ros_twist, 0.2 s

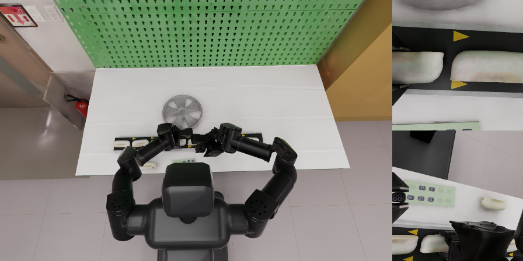R 389 -43 207, -9 49 -87, 98 19 0, 12. L 489 95 55, 1 -14 -99, -100 -7 0, 39. Camera -23 -20 1427, 40 -1 -92, 0 -100 1

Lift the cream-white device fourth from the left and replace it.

right_twist: {linear: {x: 0.000, y: 0.000, z: 0.000}, angular: {x: 0.00, y: 0.00, z: 0.00}}
right_gripper: {position: 0.000}
left_twist: {linear: {x: 0.001, y: 0.000, z: 0.047}, angular: {x: 0.00, y: 0.00, z: 0.00}}
left_gripper: {position: 0.000}
